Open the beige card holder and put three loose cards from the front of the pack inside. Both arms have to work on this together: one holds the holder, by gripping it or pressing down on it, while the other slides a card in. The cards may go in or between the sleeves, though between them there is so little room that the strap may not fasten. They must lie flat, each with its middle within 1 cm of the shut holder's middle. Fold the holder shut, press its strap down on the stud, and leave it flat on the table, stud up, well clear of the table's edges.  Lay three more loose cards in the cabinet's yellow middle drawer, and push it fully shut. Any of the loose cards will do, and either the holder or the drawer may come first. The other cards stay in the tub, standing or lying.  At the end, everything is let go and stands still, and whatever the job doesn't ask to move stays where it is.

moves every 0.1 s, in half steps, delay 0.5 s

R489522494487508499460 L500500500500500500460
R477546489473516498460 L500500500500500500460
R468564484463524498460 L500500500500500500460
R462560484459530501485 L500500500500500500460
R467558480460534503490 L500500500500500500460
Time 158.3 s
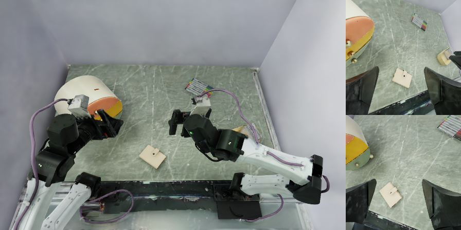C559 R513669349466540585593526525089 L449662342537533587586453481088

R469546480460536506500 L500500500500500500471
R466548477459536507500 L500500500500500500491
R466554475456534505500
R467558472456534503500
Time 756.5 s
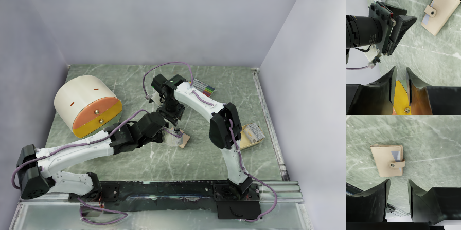C559 R510710369495600505551498586033 L489682351544564563500570428019

R447484481518508525500 L432400508521482467500
R452482488515506521500 L446410506518484471500
R445480489518506527500 L445410502520484471500
R440480488521508530500 L442414498521484473500
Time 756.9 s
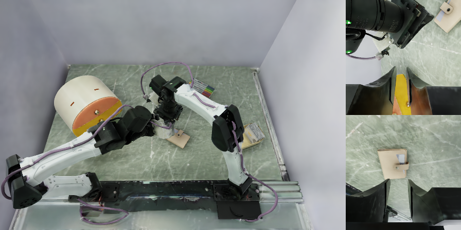C559 R506708367490599509552497586033 L481674353545557569513572432019

R430482480523510532500 L426404500524480468500
R420472478528510537500 L416398491528478467500
R413468484531512538500 L415398486528478467500
R418470489531514538500 L417406483528478469500
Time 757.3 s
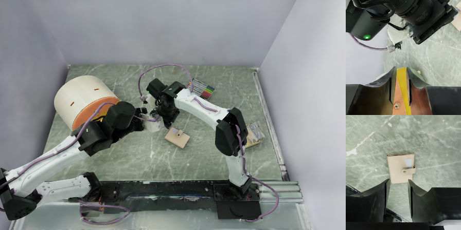C559 R501707364483597515553496585033 L472666355545549575525573437019

R437474503525514531500 L440426486521484475500
R439474503525514531500 L439428481524482477500
R437472501526514533500 L435428475524482477500
R429470493528514535500 L420422470527478476500
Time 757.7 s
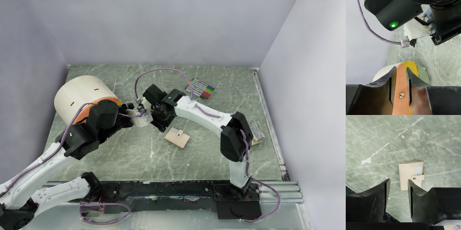C559 R493706358473594522555496584033 L462658355541540582538574445019

R435468494523510532500 L431430474524480478500
R432464496526512535500 L431428466528480478500
R432462498528514537500 L432430459528480480500
R429462493531516538500 L421432458528476480500
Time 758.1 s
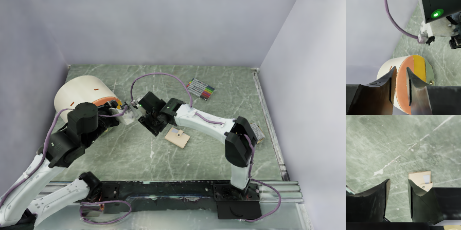C559 R485704356463587532558495581033 L452651354537530588549574454019

R417456485532514544500 L413430449530470479500
R411450486533516548500 L414434445531468481500
R421450495531516547500 L427440448529472483500
R415444494533518550500 L422456460522464487500
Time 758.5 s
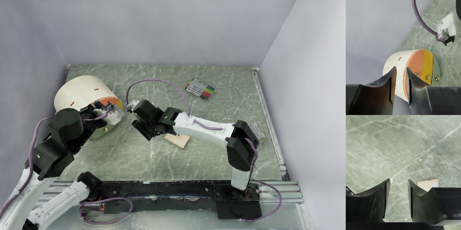C559 R477703352455580540560494580033 L441646350529521593559573466019

R410444489536518552500 L414470470514456489500
R425452492530518545500 L434476477510466492500
R418464497528518545500 L435478473510464492500
R414480508528518543500 L438478470510466492500
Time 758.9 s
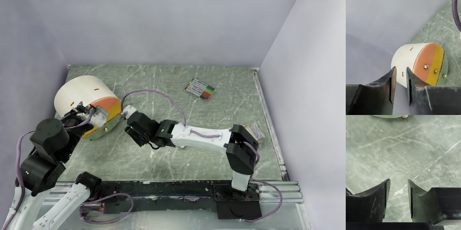C559 R467702347446568549562493578033 L430641345517511598567572480019

R425490512524518536500 L451476472513472493500
R430498525518514529500 L441474466513466493500
R439488538513510524500 L452472465515470493500
R439478550511508522500 L456470465515472495500
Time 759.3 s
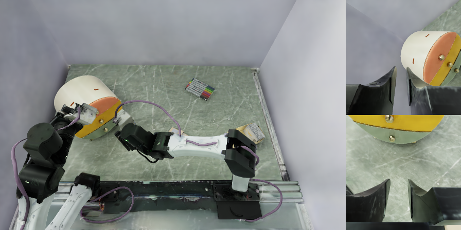C559 R456694342437550559566494575033 L417641342495510599571570496019

R452472541509506521500 L469466468518478496500
R462476541508506517500 L479466470516484499500
R467482536507504513500 L483464471516486499500
R464486534505504513500 L479464468516484501500
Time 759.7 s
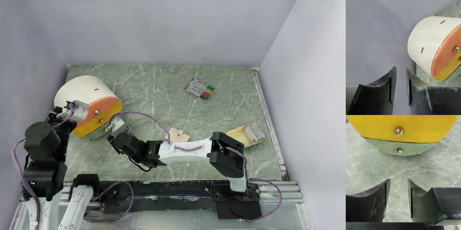C559 R446698342435539565569495572033 L408644340478514597573568507019

R468490531504502511500 L479462468518484500500
R471492529504502511500 L485460470519488502500
R471490525504502511500 L491460475519490502500
R468488523504500511500 L493460477517492502500
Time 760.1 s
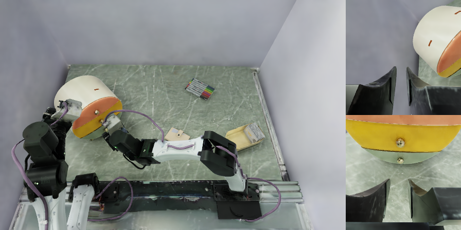C559 R441698347435535567571496570033 L403645338468516593573567514019

R468488523504500511500 L491460477517490502500
R474486522504500511500 L493460477517490502500
R479486519504500511500 L500458482517496504500
R483486514504500511500 L503458485517498504500
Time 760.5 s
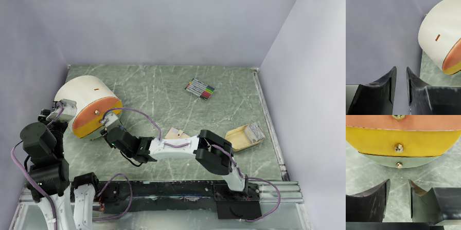C559 R439699350436535568572496570033 L399646336460517590573566520019

R482484512504500511500 L503456485518498506500
R482484512504500511500 L505456485518498506500
R482484512504502511500 L505456485518498506500
R484486512504502509500 L503456485518498506500
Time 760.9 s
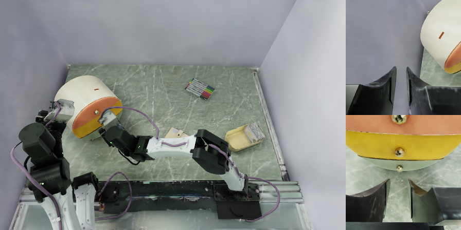C559 R437699351435534568572496570033 L397647334457517589573565523019

R490488508504502507500 L499460486515496505500
R495490505 L496464491513496505500
R498492502 L497472495509498504500
L497480497507498503500
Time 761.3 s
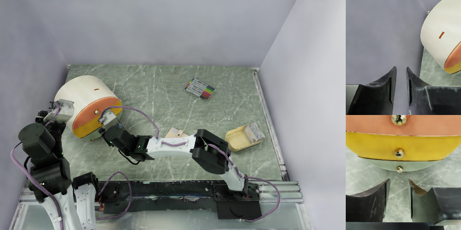C559 R436699352435533568572497570033 L397647334457517589573564523019

L500490498
L504498501
L505502503
L502504502
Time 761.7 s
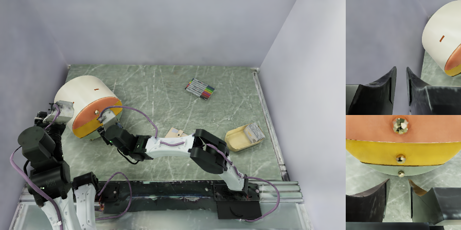C559 R434698353434530569572498570033 L398643333457512590572564526019

hold
hold
hold
hold
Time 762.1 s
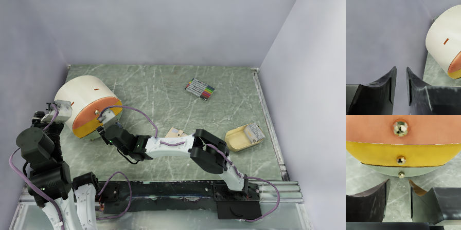C559 R434697353434529569572498570033 L397641333456509589571564529019

hold
hold
hold
R488504513
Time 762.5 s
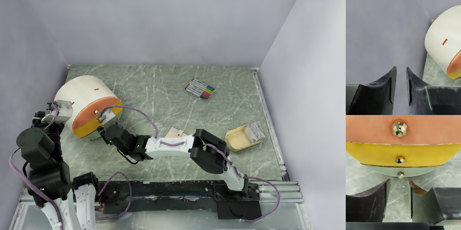C559 R434697353434529569572498569033 L398641333456509590571564528019

R479504525
R479504527
R484512528
R486516521497496495500
R481512516495496497500
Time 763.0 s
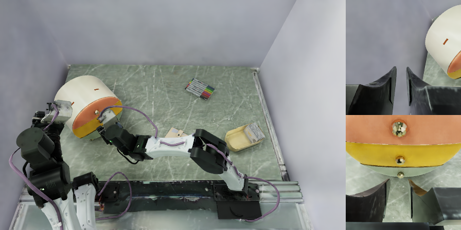C559 R434697353434529570572498569033 L397641333456509589571564529019

R484512512495494497500
R489512506495494497500
R491514504497494497500
R487512507497496497500
